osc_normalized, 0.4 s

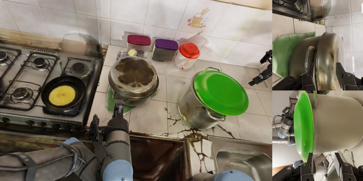R 369 -756 213, -17 91 -37, 9 -36 -93, 38. L 394 -84 176, 91 -19 -37, 33 -20 92, 37. Camera 80 3 751, 52 -26 -81, -27 -95 13

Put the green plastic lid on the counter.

[-0.284, 0.192, -0.010, 0.372, 0.102, -0.005, 0.13, 0.000, 0.000, 0.000, 0.000, 0.000, 0.000, 0.14]
